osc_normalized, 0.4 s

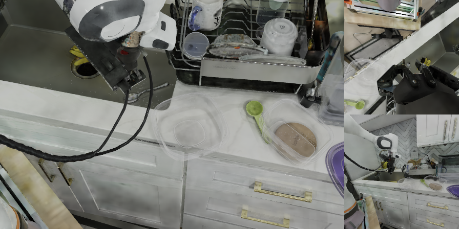R 379 56 134, -18 24 -95, 2 97 24, 41. Camera 119 -428 820, 36 40 -84, 74 -67 0

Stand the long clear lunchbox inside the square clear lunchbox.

[0.283, -0.559, -0.002, -0.021, -0.158, -0.030, 0.09]
